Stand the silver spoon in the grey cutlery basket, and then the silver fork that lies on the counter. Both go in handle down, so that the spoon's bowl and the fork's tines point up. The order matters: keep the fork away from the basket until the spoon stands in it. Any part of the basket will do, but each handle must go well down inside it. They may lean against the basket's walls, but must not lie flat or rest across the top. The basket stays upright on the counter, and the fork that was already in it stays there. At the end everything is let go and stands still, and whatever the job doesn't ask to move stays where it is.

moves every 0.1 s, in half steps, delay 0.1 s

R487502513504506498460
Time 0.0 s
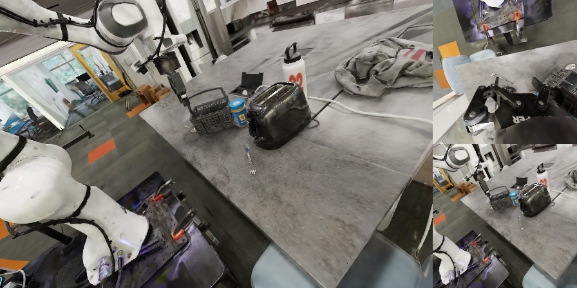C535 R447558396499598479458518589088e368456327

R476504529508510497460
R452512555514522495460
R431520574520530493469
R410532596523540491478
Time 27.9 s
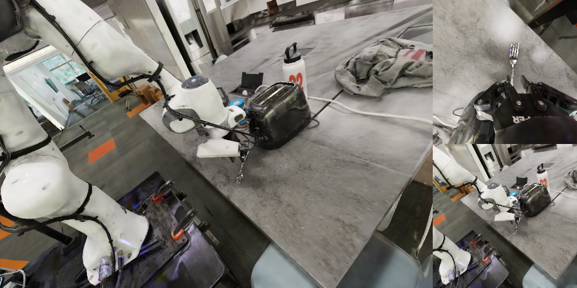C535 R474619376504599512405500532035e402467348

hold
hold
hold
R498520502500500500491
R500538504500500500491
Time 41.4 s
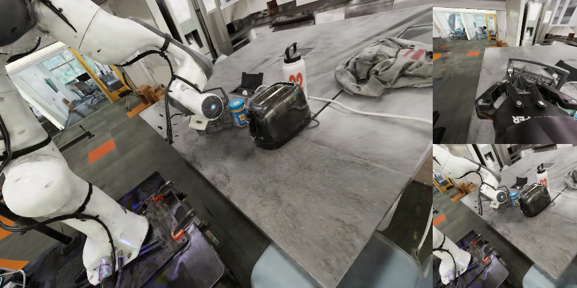C535 R436580448458529586590500544032e401467352

R500504504
R502504504
R502504502
R504502502
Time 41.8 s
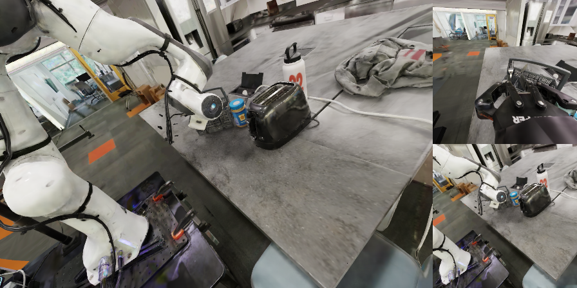C535 R436580448458529586590500544032e401467352

R504502502
R504502502
hold
hold
hold
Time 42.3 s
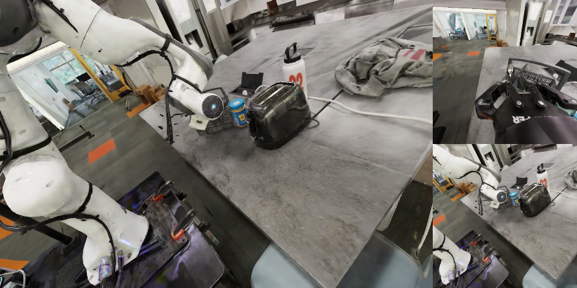C535 R436581448458529586590500544032e401468353

hold
hold
hold
hold
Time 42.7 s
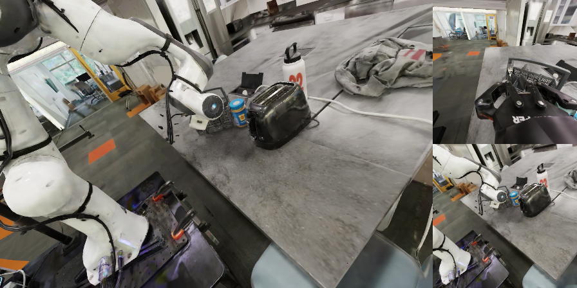C535 R437581448458529586590500544032e401468353

hold
hold
hold
hold
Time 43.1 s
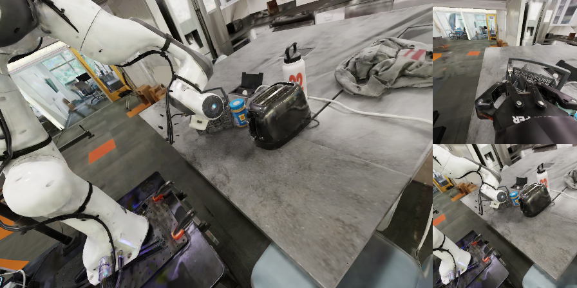C535 R437581448458529586590500544032e401468353

hold
hold
hold
hold
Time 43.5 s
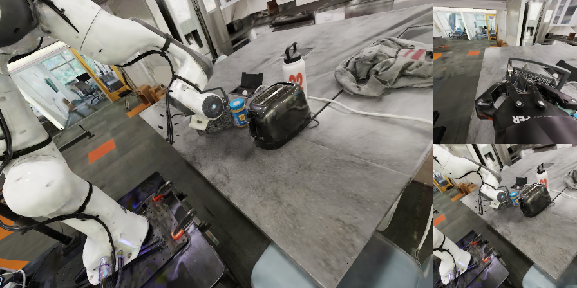C535 R437581448458529586590500544032e401468353

done
